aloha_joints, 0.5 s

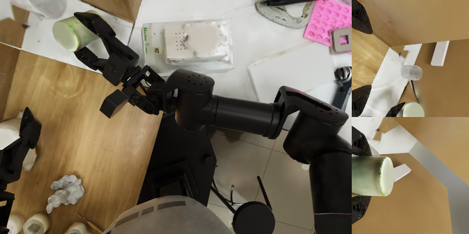R joints -22 -35 64 -105 6 11 -28, 504 26 180, 86 51 0, 37 -64 67, 66. L joints 24 23 19 -158 64 72 33, 372 220 211, 80 -13 -59, -16 -99 1, 92. Camera 277 -105 710, -10 -4 -99, -34 -94 7
[0.417, 0.408, 0.332, -2.753, 1.111, 1.265, 0.570, 1.00, -0.390, -0.612, 1.116, -1.825, 0.104, 0.200, -0.485, 0.72]

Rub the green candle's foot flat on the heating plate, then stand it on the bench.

[0.417, 0.408, 0.332, -2.753, 1.111, 1.265, 0.570, 1.00, -0.428, -0.853, 1.312, -2.151, 0.788, 0.677, -0.321, 0.51]
